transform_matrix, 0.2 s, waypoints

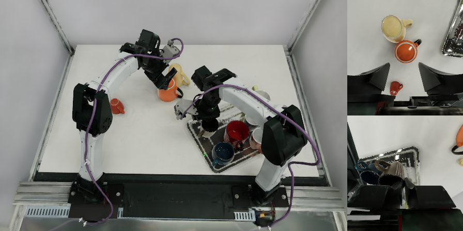R 271 -113 113, -3 23 -97, 97 25 3, 7. L 452 77 128, 32 -44 -84, -81 -58 0, 91. Camera -182 -6 940, 49 3 -87, 2 -100 -2
right matrix: -0.249 0.968 -0.030 0.271 0.941 0.250 0.227 -0.113 0.227 0.028 -0.973 0.113; gripper: 0.007
left matrix: 0.492 -0.812 0.315 0.452 -0.680 -0.584 -0.443 0.077 0.544 0.004 -0.839 0.128; gripper: 0.091

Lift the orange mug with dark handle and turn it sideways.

right matrix: -0.239 0.969 -0.068 0.263 0.945 0.248 0.211 -0.118 0.221 -0.014 -0.975 0.109; gripper: 0.000
left matrix: 0.488 -0.819 0.301 0.451 -0.685 -0.573 -0.450 0.074 0.541 0.014 -0.841 0.123
